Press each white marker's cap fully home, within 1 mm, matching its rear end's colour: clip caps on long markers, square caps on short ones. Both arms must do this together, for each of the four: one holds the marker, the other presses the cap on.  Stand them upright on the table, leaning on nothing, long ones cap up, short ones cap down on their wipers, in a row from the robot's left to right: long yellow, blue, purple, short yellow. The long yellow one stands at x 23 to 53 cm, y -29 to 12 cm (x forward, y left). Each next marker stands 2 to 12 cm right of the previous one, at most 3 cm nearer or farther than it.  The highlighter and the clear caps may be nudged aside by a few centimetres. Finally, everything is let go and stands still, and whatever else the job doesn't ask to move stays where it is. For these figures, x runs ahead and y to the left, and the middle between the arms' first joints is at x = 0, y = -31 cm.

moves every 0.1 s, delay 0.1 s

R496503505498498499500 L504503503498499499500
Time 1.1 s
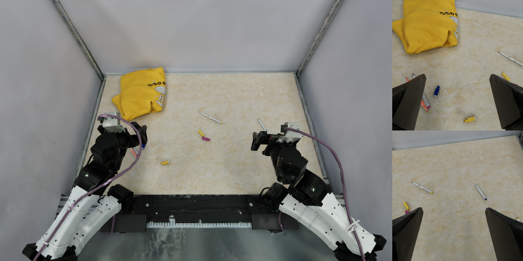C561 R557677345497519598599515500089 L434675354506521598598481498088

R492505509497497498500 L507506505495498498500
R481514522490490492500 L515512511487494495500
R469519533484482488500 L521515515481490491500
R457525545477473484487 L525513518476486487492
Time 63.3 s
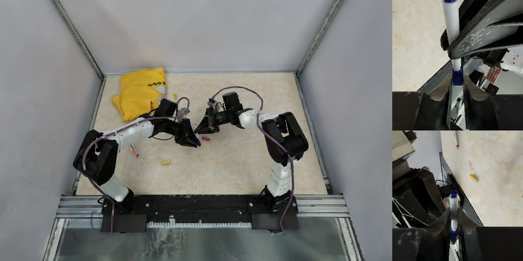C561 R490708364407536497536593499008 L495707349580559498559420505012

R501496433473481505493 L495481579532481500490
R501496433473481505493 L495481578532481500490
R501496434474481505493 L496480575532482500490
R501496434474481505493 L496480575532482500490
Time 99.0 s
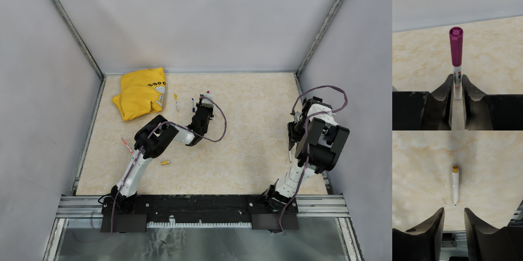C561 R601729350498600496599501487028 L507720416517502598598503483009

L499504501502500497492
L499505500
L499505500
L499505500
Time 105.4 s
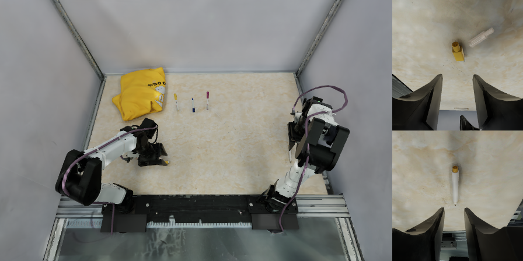C561 R601729351498600496599501487028 L454731341517598498497503600040

L503495499501501497500
L503496499
L502496499
L501498499
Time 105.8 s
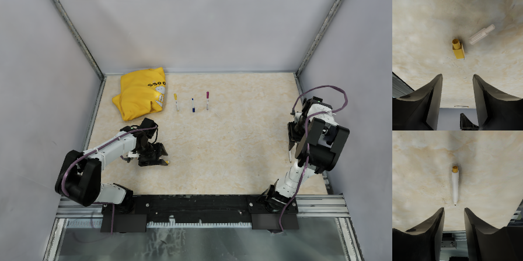C561 R601729351498600496599501487028 L455730341519598498497503600040

hold
hold
hold
hold
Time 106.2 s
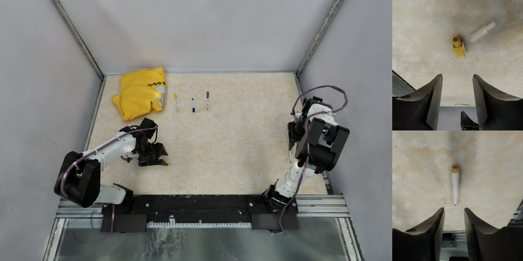C561 R601729351498600496599501487028 L455730341520598498497502600040

hold
R500506500 L498505502
R500511500 L497510503
R500519500500501500500 L497518503
R499527499 L499523503500499501500
R498533496 L500525503
R497536493496501502500 L501523504
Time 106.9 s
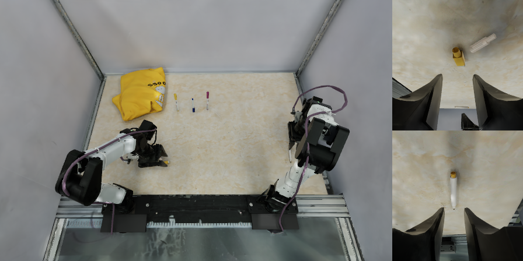C561 R602731352500600499599500487028 L454734340520598498497502600040

R496533493496501502500 L501518505
R496530493496501502500 L501515505
R496525492496501502500 L501512504
R495523492496501502500 L500510503
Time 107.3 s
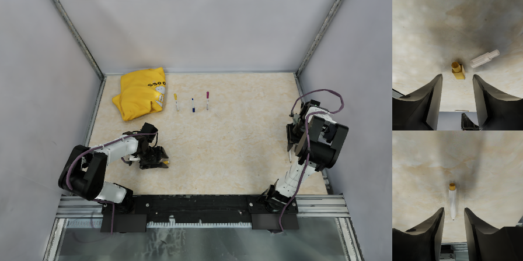C561 R602736352500600499599500487028 L454739341520598499497502600040

R495521490495501502500 L500508502
R494519489495501502500 L500507501
R494517489494501502500 L499506500
R493517488494501503500 L499505500
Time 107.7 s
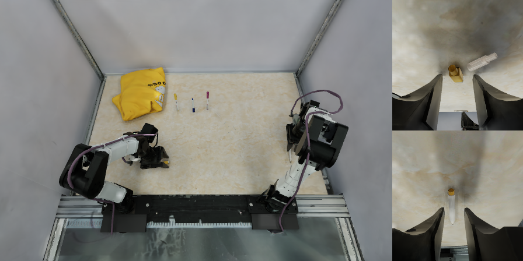C561 R602737353500600500599500487028 L455739342521598500497500600040

R493516488494501503500 L499505499
R493516488494501503500 L499505499
R494514490495501503500 L499504499
R496509494497501501500 L499503500
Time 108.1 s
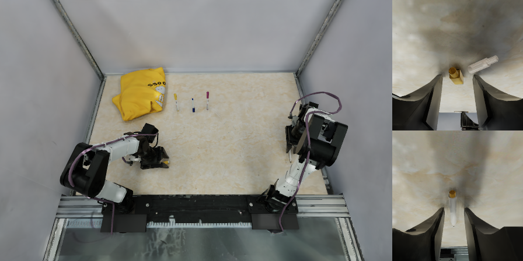C561 R601740351499600497599501487028 L455740341521598499497501600040

R498504497 L498502500
R498504497 L498502500
R498504497499499501473 L499502500499499501460
R498503497499499501473 L499501500499499501460
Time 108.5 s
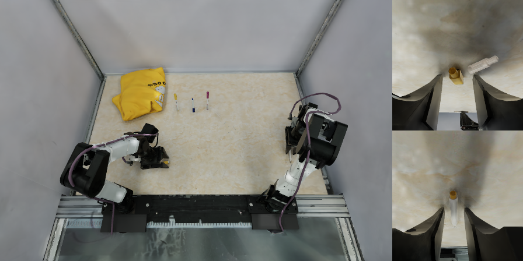C561 R601740351499600496599500486022 L455740342521598500497501600033

R496503497499499502484 L498501499499500501474
R495503497499499502493 L497500497498500501489
R495502497499499502493 L498500497498500501489
R495501497499499502493 L498500497498500501489
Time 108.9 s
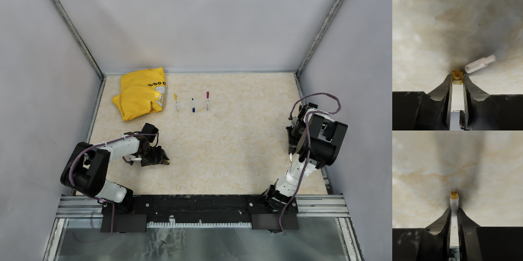C561 R602740351500600496599499486008 L455740342521598500497501600012

R493492497 L499499497
R491483497 L499498498
R475466499500499507493 L499488497
R460449501501499512493 L500477497
R440439507503497518493 L507459496506510494490
R427436512506497521493 L516443498516519486490
R416445508505497525493 L524440497524529478490
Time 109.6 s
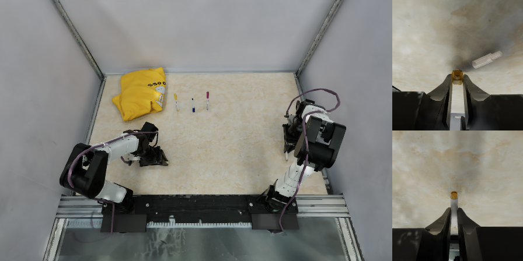C561 R592731351490599495599509487008 L454736340520598497499503600012

R411452503503498528493 L531444494527536474490
R409457503502499529493 L535455491527541472490
R408458506503500529493 L537463489528543471490
R407459508504500529493 L538467489530544470490
